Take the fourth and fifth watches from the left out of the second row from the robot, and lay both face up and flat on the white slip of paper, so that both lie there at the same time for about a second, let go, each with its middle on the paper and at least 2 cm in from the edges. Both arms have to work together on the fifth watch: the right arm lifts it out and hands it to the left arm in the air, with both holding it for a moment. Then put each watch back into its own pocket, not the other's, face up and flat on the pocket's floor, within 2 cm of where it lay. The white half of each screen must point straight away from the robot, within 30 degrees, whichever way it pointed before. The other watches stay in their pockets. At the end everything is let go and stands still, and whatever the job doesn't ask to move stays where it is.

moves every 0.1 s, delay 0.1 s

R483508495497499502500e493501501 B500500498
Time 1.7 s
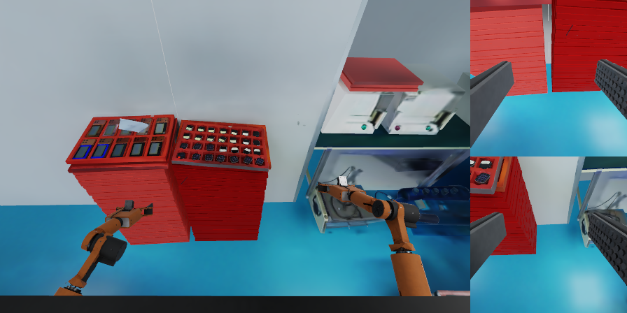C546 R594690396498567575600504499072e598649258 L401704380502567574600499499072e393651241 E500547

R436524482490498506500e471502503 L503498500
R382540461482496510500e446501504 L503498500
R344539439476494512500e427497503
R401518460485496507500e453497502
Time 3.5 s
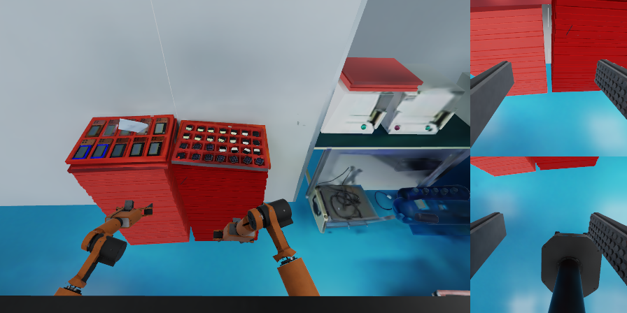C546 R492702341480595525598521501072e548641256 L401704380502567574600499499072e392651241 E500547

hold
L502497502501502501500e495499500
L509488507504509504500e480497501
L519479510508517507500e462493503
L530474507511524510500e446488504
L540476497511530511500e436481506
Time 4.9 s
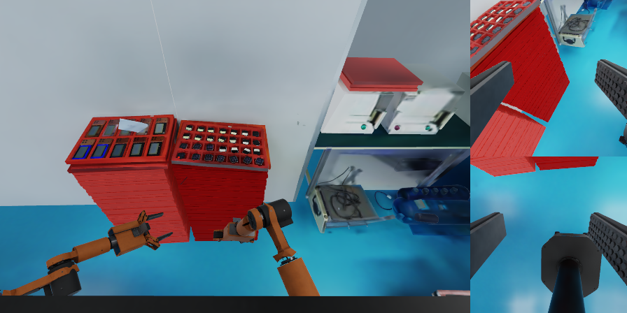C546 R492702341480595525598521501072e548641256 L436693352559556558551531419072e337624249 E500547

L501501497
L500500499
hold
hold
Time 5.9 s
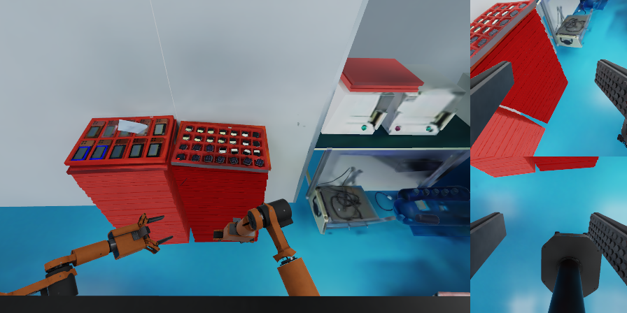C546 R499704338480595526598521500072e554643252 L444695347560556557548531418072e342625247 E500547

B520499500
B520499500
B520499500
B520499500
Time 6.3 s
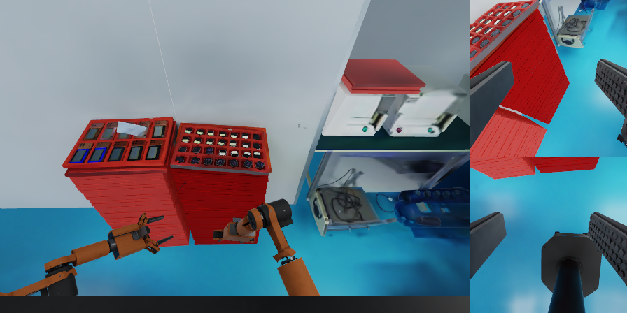C546 R494705337479595525598521502072e551643252 L439696345559556558550531419072e339625243 E500547

B520499500
B520499500
B520499500
B520499500
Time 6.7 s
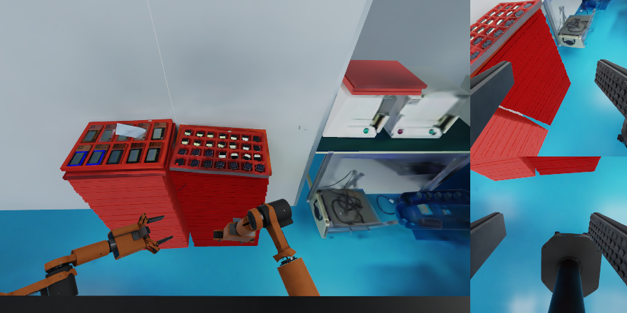C546 R494703337480595525598521501072e550641251 L439694346559556557549531419072e338623245 E500547

B520499500
B520499500
B520499500
B520499500
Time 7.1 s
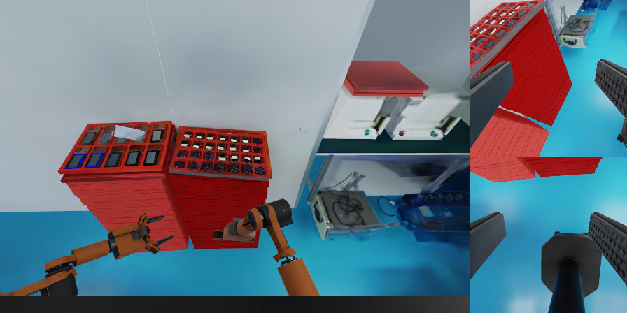C546 R492700339480595525598521501072e548639253 L437691348559556557549531419072e336621246 E500547

B520499500
B520499500
B519499500
B519498500
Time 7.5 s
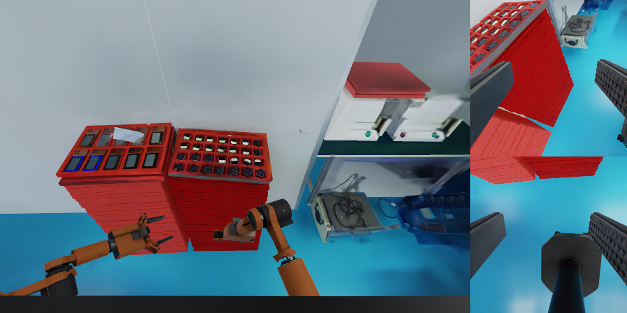C546 R490697337480595525598521501072e546635251 L435688346560556557549531418072e334617245 E500547

B519498500
B520498500
B520499500
B520499500
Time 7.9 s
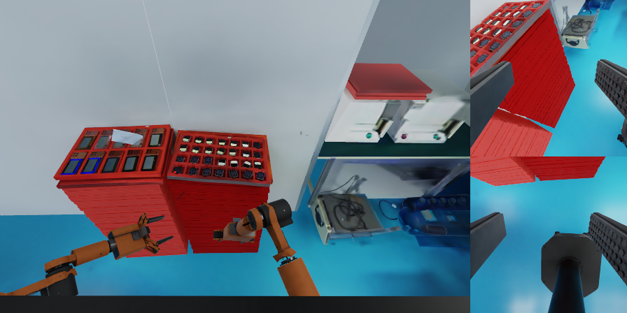C546 R496701340479595525598521502072e554640255 L441692348559556558550531419072e342622246 E500547

B520499500
B520499500
B520499500
B520499500
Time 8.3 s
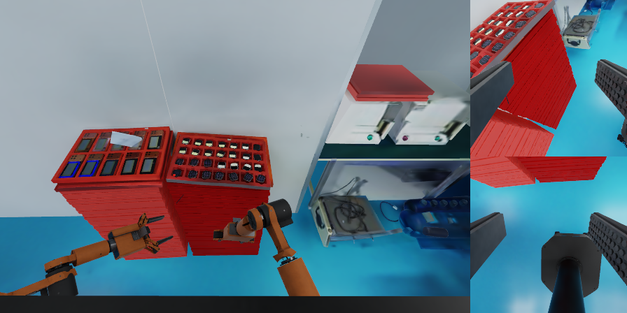C546 R494704339479595525598521502072e551643254 L439695347559556558550531419072e339625245 E500547

B520499500
B520499500
B520499500
B520498500
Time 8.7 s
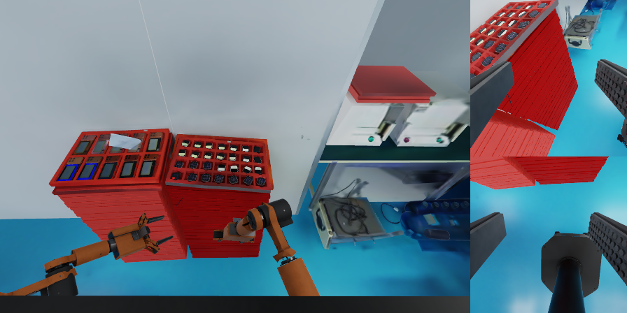C546 R491702335480595526598521501072e547641250 L435693345560556557549531418072e334623244 E500547

B520498500
B520498500
B520499500
B520499500
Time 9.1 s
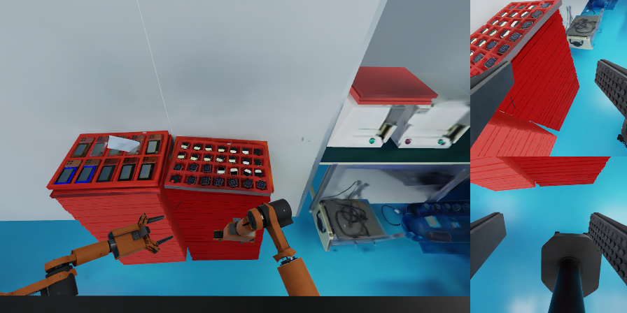C547 R492704340479595525598521502072e549642255 L436695349559556558550531419072e337624247 E500547

B520499500
B520499500
B520499500
B520499500
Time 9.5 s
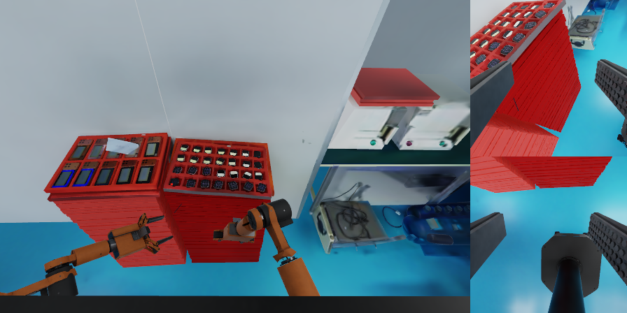C547 R495704336479595525598521502072e552643251 L439695344559556558550531419072e340625242 E500547

B520499500
B520499500
B519499500
B519499500
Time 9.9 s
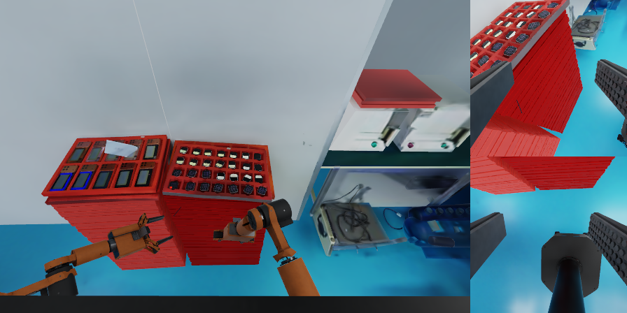C547 R496703337480595526598521500072e551642251 L441695347560556556548531418072e339624247 E500547

B519498500
B520498500
B520498500
B520499500
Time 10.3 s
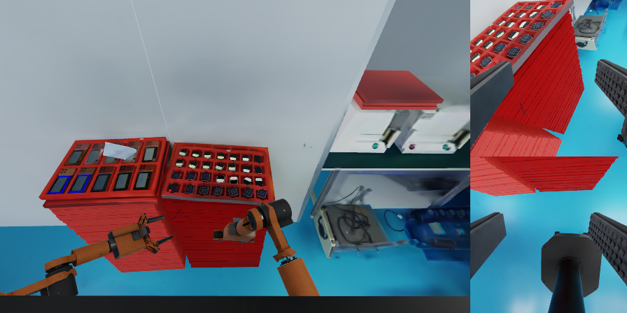C546 R499705335480595525598521501072e555643250 L443696344559556557549531419072e343625243 E500547

B520499500
B520499500
B520499500
B520499500
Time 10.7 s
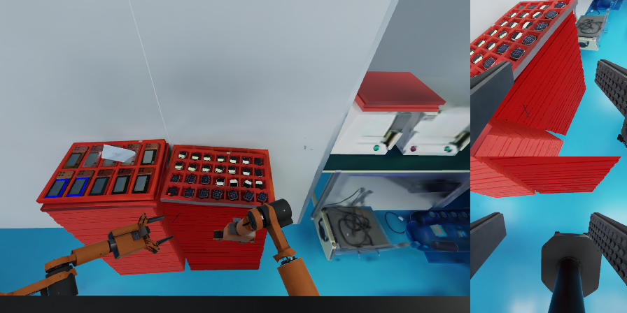C547 R494704337480595526598521500072e550643252 L439696347560556557548531418072e338625246 E500547

B520499500
B520499500
B520499500
B520499500
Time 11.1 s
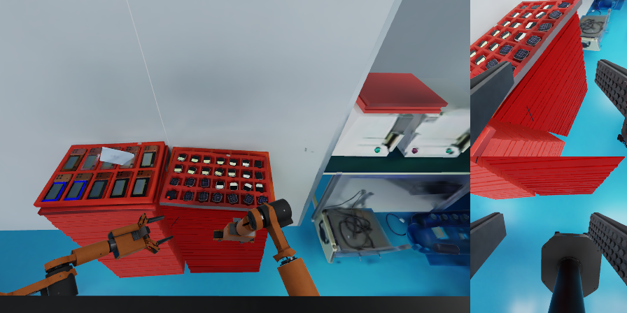C546 R497703338479595525598521503072e555641254 L441694346558556558551531419072e343623243 E500547

B520498500
B520498500
B520498500
B520499500
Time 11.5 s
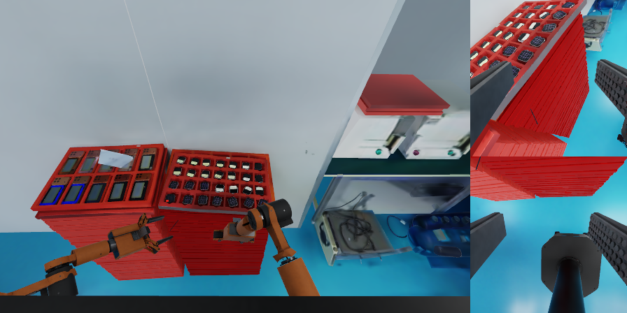C546 R494701342480595526598521500072e549640256 L439692351560556557548531418072e337622251 E500547

B520499500
B520499500
B520499500
B520499500
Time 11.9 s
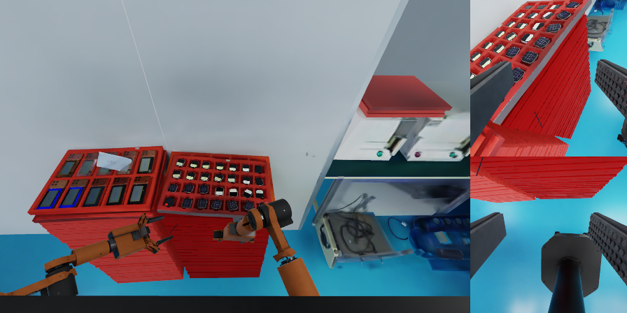C546 R494703340479595525598521502072e551642255 L438694348559556558550531419072e339624246 E500547

B520499500
B519499500
B519499500
B519499500
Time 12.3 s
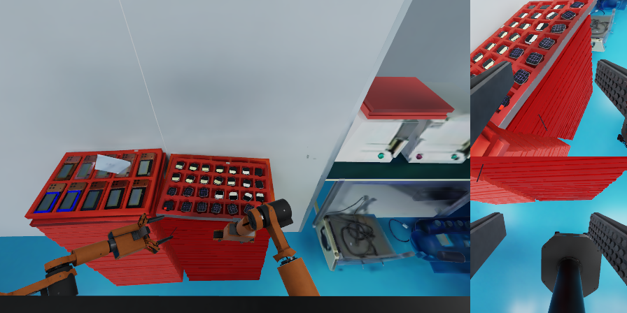C546 R493703337480595525598521501072e550642251 L438694346559556557549531419072e337624245 E500547

B520499500
B520498500
B520498500
B520498500
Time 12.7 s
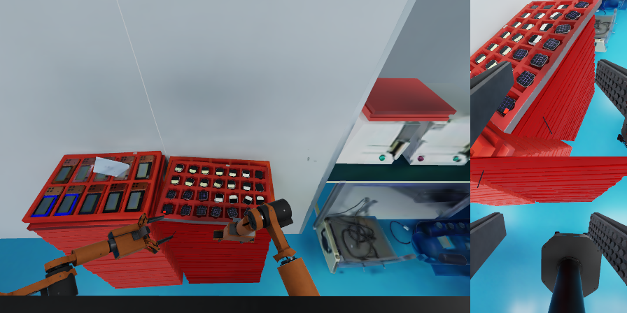C546 R493704335479595525598521503072e551642251 L438695344558556558550531419072e339624240 E500547

B520499500
B520499500
B520499500
B520499500
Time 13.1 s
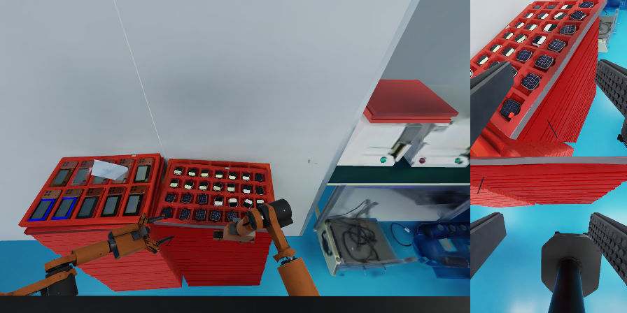C546 R496701339480595525598521502072e553639254 L441692348559556558550531419072e341621246 E500547

B520499500
B520499500
B520499500
B520499500
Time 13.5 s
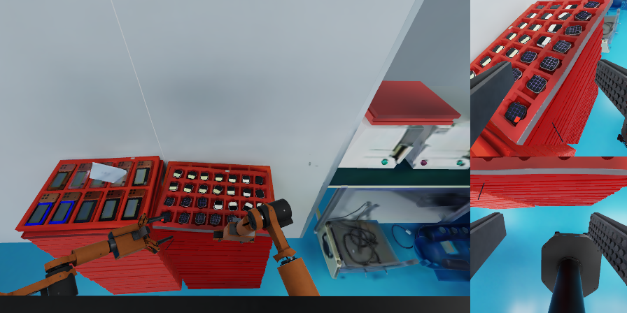C546 R492704343480595525598521501072e548643258 L437695353560556557549531418072e336625252 E500547

B520499500
B520499500
B520498500
B520498500
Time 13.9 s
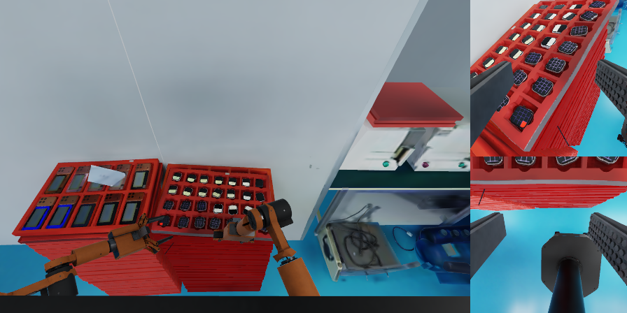C546 R493701336480595525598521501072e549640251 L438693346560556557549531418072e337622244 E500547

B520498500
B520499500
B520499500
B520499500
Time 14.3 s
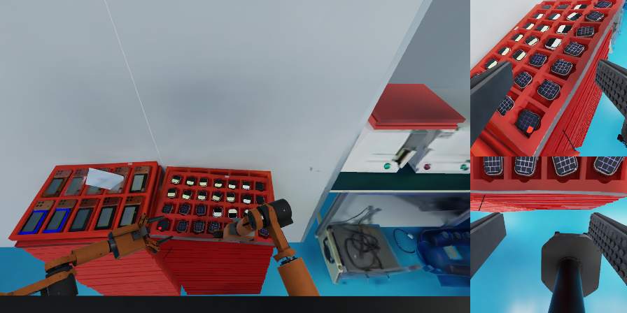C546 R492705340480595525598521501072e549644255 L437696349559556557549531419072e337626248 E500547

B520499500
B520499500
B520499500
B520499500
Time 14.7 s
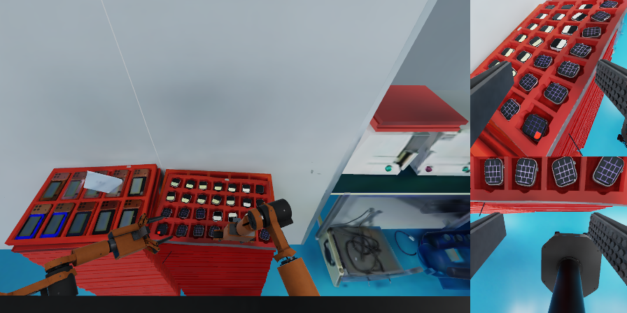C546 R492701334480595526598521501072e547640249 L436692344560556557549531418072e335622243 E500547

B520499500
B519499500
B519499500
B519498500
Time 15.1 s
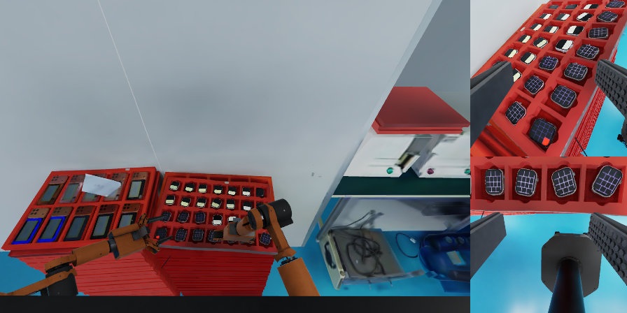C547 R492700335479595525598521502072e549639250 L437691344559556558550531419072e337621241 E500547

B520498500
B520498500
B520499500
B520499500
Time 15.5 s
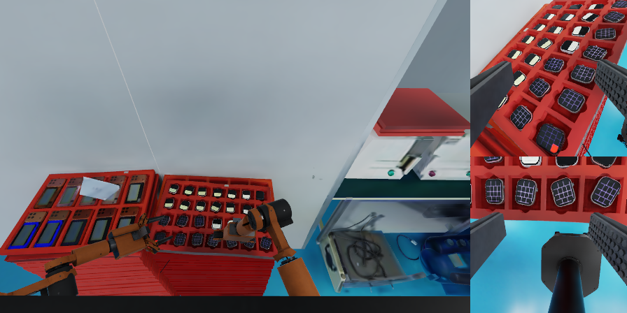C546 R497703340480595525598521501072e553642254 L441694349559556557549531418072e341623248 E500547

B520499500
B520499500
B520499500
B520499500
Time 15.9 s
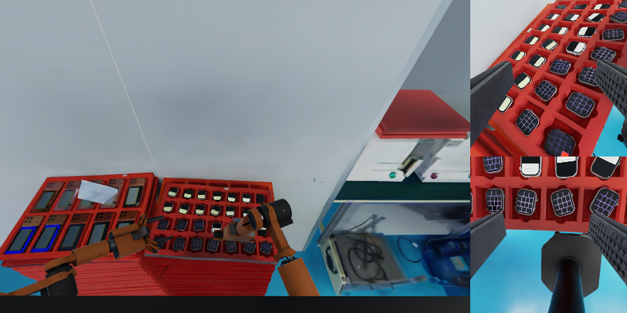C547 R495705336480595525598521501072e552643251 L440696345559556557549531419072e340625244 E500547

B520499500
B520499500
B520499500
B520499500
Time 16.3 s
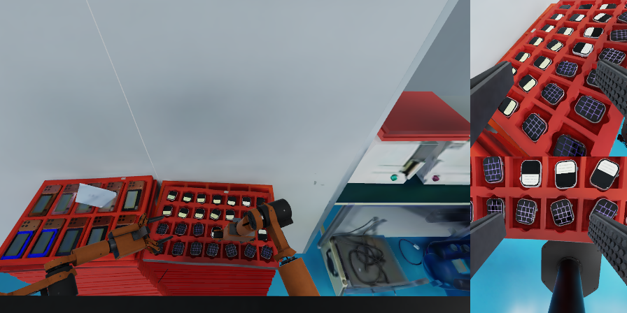C546 R495702339480595525598521501072e551641254 L439694348559556557549531419072e339623246 E500547

B520498500
B520498500
B520498500
B515499500
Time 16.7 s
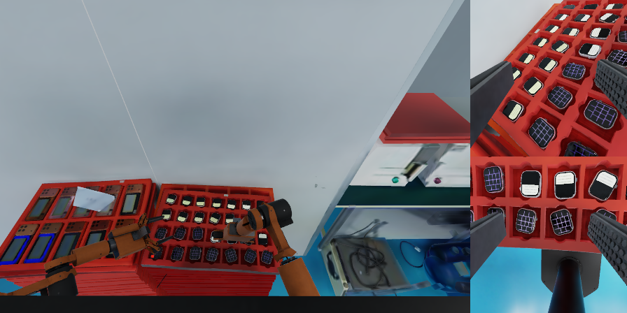C546 R496702339480595525598521502072e553640254 L440693348559556558550531419072e340622245 E500547

B510499500
B505499500
hold
hold
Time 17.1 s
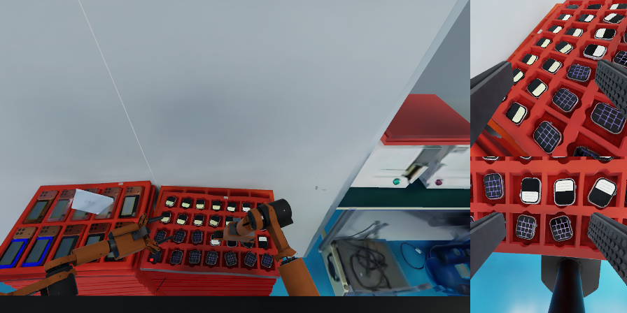C546 R497704337480595525598521502072e554643252 L442695346559556557549531419072e342624245 E500547

hold
B505502500
B509504500
B513507500
B515509500
B516510500
B516510500
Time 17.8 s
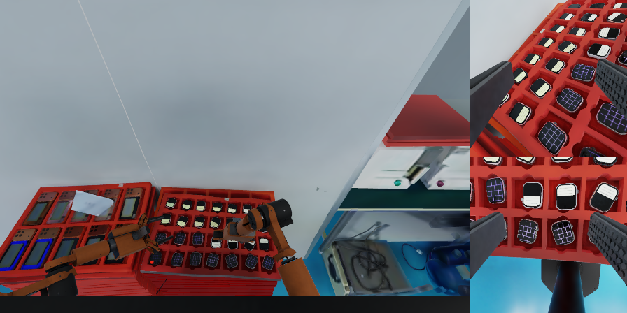C546 R497705338480595525598521502072e554643253 L442696347559556558550531419072e342625245 E500547

B516510500
B515510500
B512508500
B508506500
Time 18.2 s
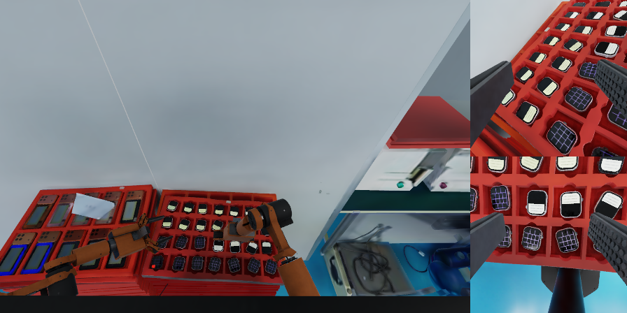C546 R494708337480595525598521502072e551647252 L439699346559556558550531419072e339629243 E500547

B504503500
hold
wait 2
R500505502498499500500e500499504
R500517504494498504500e500497511
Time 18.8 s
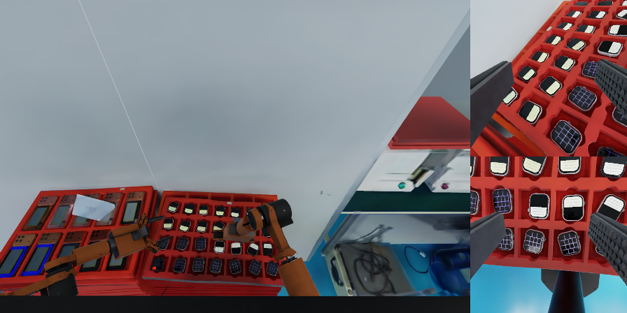C546 R495708337480595525598521502072e551647252 L439699345559556558550531419072e339629243 E500547

R499529507491496509500e502496516
R495535508488496514500e503494522
R489533508488497518500e504493526
R482523509490499521500e505492526
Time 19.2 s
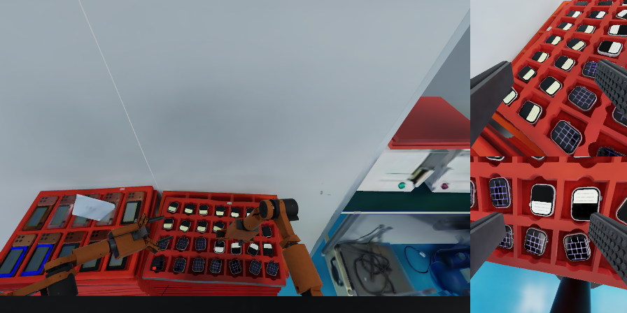C546 R496711340464593509593536504072e555635260 L443690347559556557549531419072e343619246 E500547

R480513510492501521500e505492524
R480505509495502518500e504493519
R487501506497502511500e503496511
R495500503499501504500e501498505
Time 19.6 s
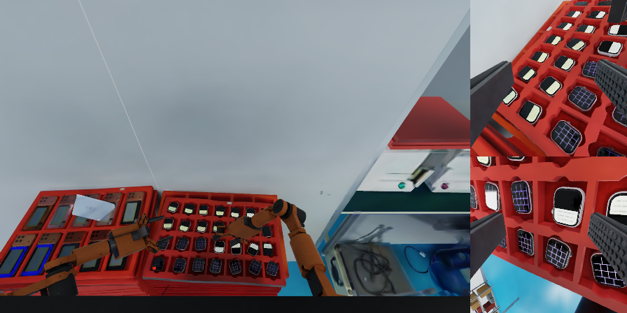C546 R488716343440580501580560499072e557633269 L443690347559556557549531419072e343619246 E500547

R499499501
R500500500
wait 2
R498502500
R497504500
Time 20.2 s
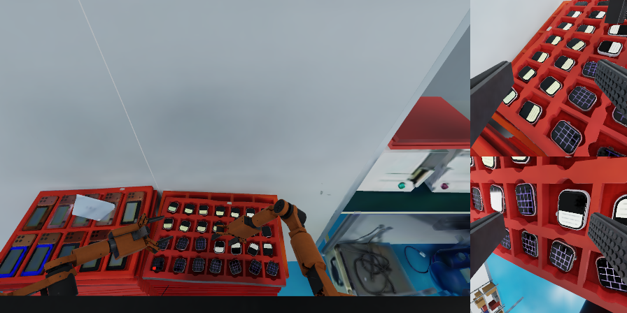C546 R488716344439579501579561498072e557632270 L443690347559556557549531419072e343619246 E500547

R497504500
R497503501
R498503501e510504504
R498503500e511505504
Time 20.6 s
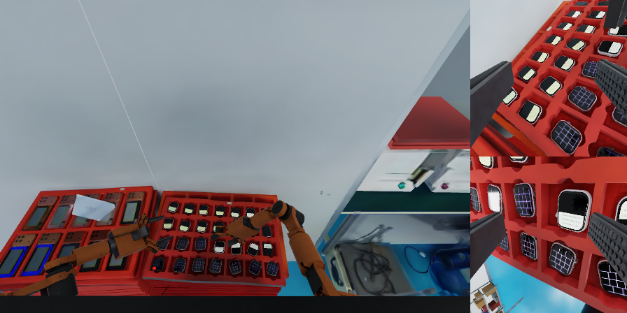C546 R486718344438579501579562498072e557632271 L443690347559556557549531419072e343619246 E500547

R499504500
R498504501
R498503501
R498503500
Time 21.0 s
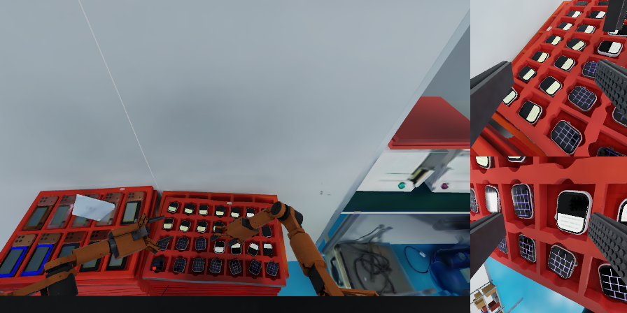C546 R486719344439579501579561498072e560633272 L443690347559556557549531419072e343619246 E500547

R498503500
R498503501e508502505
R498503501e509502505
R499503501
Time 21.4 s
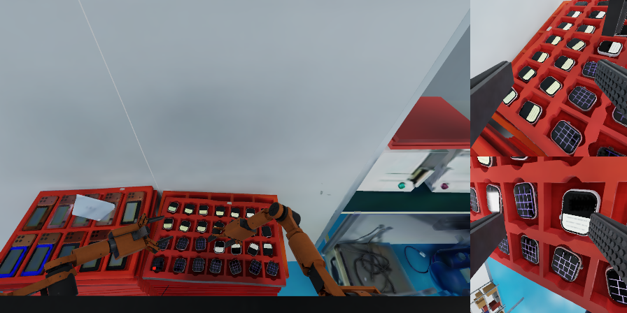C546 R484720344438579501579562498072e561633273 L443690347559556557549531419072e343619246 E500547

hold
hold
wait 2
R499502499
R498504499
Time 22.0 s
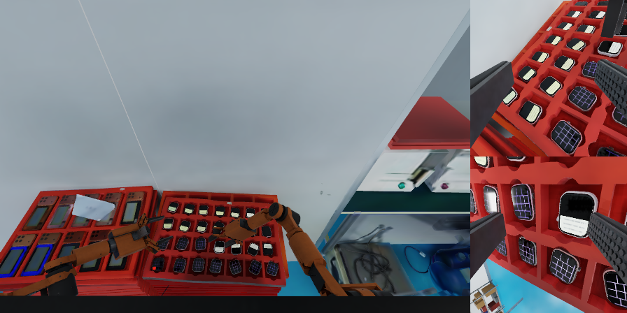C546 R484721344439579501579561498072e562633274 L443690347559556557549531419072e343619246 E500547

R498503500
R498503500
R497503500
R497503500
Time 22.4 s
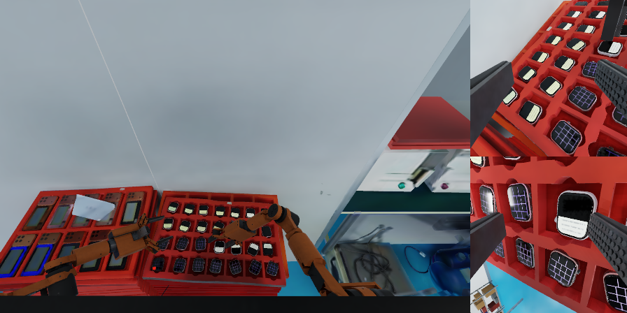C546 R484723344439579501579561498072e562633275 L443690347559556557549531419072e343619246 E500547

R498503500e506502503
R498503501e507502504
R499504501
R499504501
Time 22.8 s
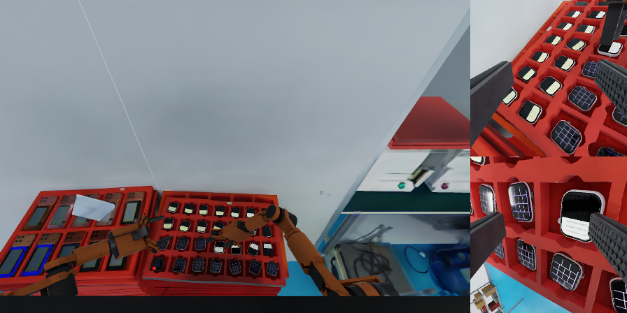C546 R482724344439579501579561498072e563633276 L443690347559556557549531419072e343619245 E500547

R499502500
R498502500
R498503500
R498504500
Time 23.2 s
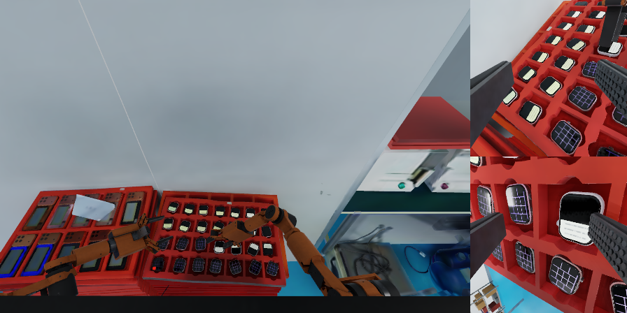C546 R482725344438579501579562498072e563632277 L443690347559556557549531419072e343619246 E500547

R498503500
hold
hold
hold
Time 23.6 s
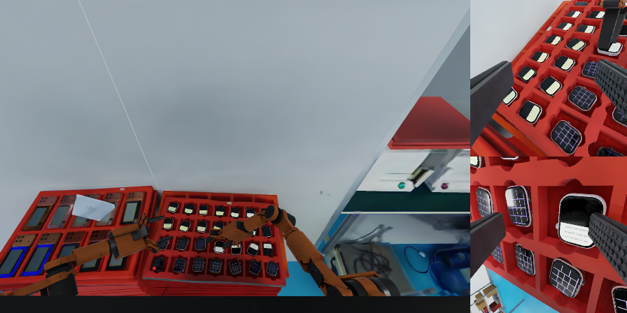C546 R481725345438579501579562497073e563632278 L443690347559556557549531419072e343619246 E500547

hold
R500502500500500500488
R500502500500500500488
R501501500501500500489
R501503500
R497501499
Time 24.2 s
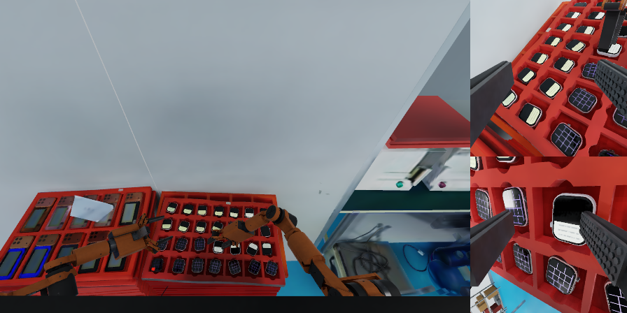C546 R482725345438579501579562496060e563632277 L443690347559556557549531419072e343619245 E500547

hold
hold
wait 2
R500502500500499499488
R500502500500499500488
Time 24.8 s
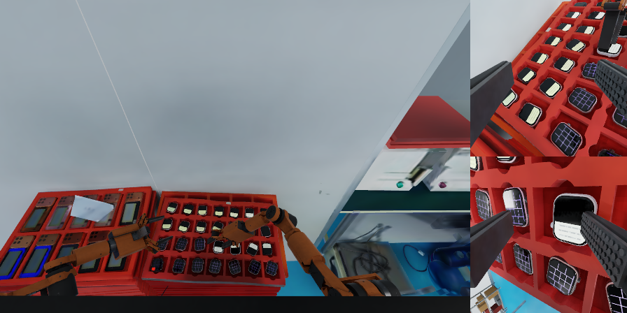C546 R482725345439579501579561496061e563632277 L443690347559556557549531419072e343619246 E500547

R500502501501500500490
R499502501
R496500497
hold
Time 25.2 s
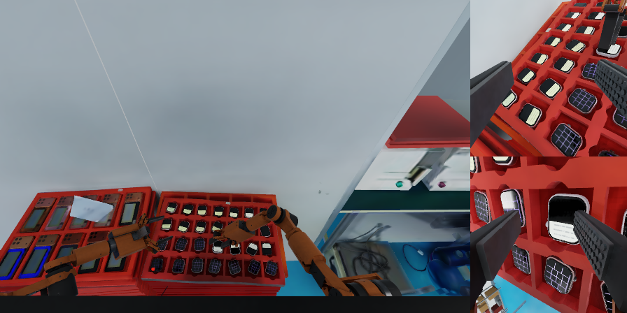C546 R483725345439579502579561496050e564633277 L443690347559556557549531419072e343619245 E500547

Re501498505
Re501498507
Re500497506
Re499497506
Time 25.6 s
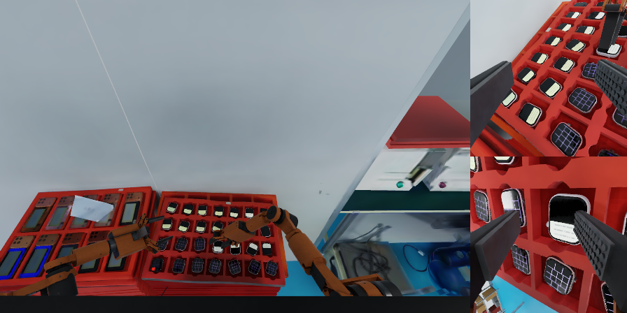C546 R483725345439579503579561497051e564633276 L443690347559556557549531419072e343619245 E500547

Re499497506
R498501500500499500491
R499502500500499500491
R499501500500500500493
R496500498
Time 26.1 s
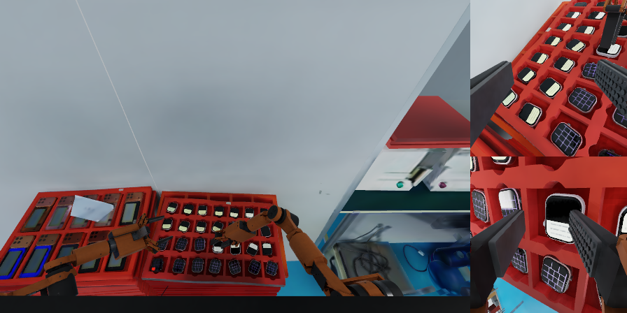C546 R484725345439579502579561497042e565633276 L443690347559556557549531419072e343619245 E500547

R499499499
hold
hold
hold
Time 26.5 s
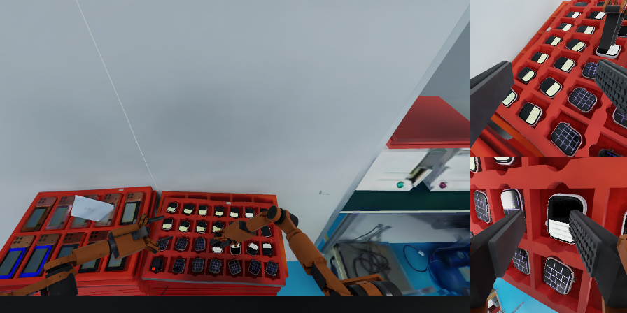C546 R483725345439579503579561497042e564633276 L443690347559556557549531419072e343619245 E500547

R500501499
R501501500
R501502499
R500503499
R500502500
hold
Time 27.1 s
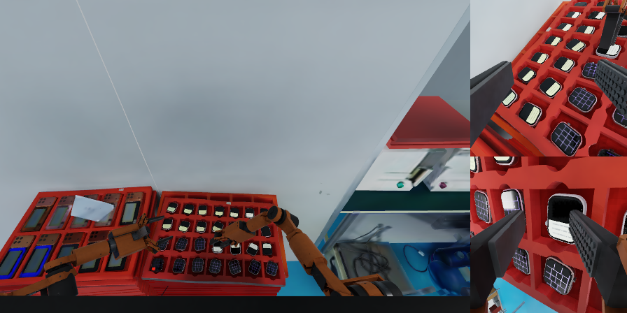C546 R484725345438579503579562497042e565633276 L443690347559556557549531419072e343619245 E500547

hold
hold
hold
R500501498
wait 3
